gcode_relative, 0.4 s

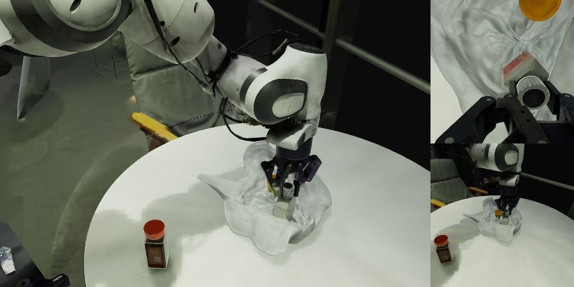R 704 -14 101, 0 0 -100, 87 -50 0, 32. Camera 134 -377 648, 58 62 -53, 73 -68 0

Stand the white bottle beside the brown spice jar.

G91 G1 X-9.2 Y12.1 Z67.1 A-0.2 B-0.2 C0.3 S0.3
